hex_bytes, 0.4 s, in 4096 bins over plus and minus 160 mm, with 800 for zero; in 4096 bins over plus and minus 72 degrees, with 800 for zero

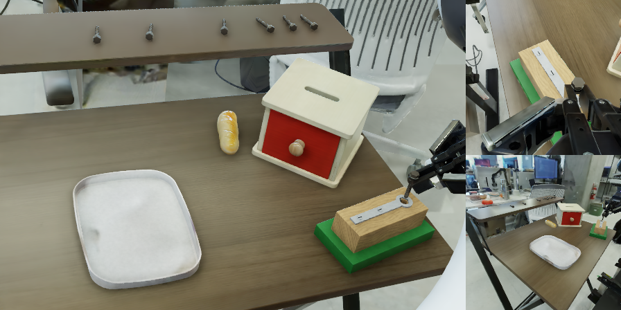R 351 592 714, -74 68 -3, -4 0 100, 13. Camera 690, 9 63 77, 99 -15 0

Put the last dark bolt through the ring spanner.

7DB7F781E800800800FFF
